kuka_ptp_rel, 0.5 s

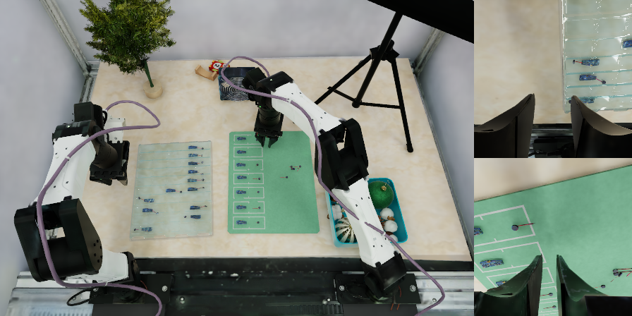R joints 32 142 130 -70 9 43, 414 -50 36, 16 -5 -99, -22 -98 1, 14. L joints 11 82 63 -56 3 10, 258 352 112, 24 -1 -97, -1 -100 1, 40. Camera -155 16 959, 49 2 -87, 0 -100 -2

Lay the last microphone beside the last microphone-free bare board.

R: PTP_REL {A1 0.60, A2 -10.62, A3 -17.10, A4 4.63, A5 -2.74, A6 -18.68}
R: GRIP(13.9)
L: GRIP(39.1)
